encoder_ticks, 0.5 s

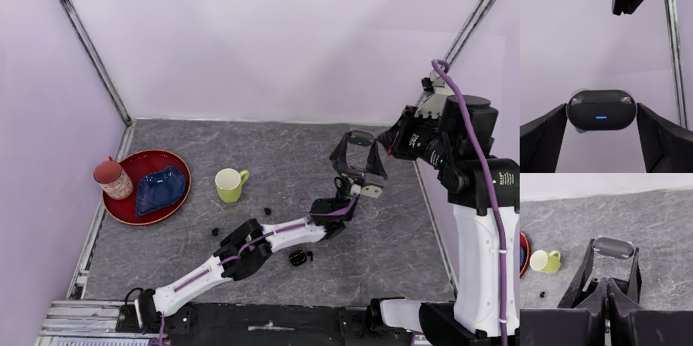R joints 5 78 115 -64 -7 13, 322 -242 438, 86 21 -46, 10 -96 -25, 0. L joints -64 156 132 81 -30 49, 376 -224 354, 66 -21 72, -16 -98 -13, 68. Camera -101 24 939, 54 0 -84, 2 -100 1
2100,2940,3351,1321,1969,2197,0,1317,3822,3553,2964,1708,2604,68

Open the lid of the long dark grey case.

2142,2938,3302,1359,2022,2221,0,1308,3829,3581,2976,1740,2609,45
